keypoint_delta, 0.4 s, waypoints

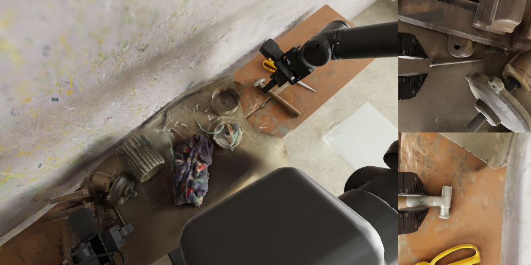R 287 824 454, -12 98 13, 74 0 68, 19. L -252 790 -99, -3 100 8, 86 -1 51, 22. Camera 839, 0 95 30, 100 0 0

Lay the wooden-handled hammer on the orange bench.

R500500500514500513486500488 L495522511494501487506499486
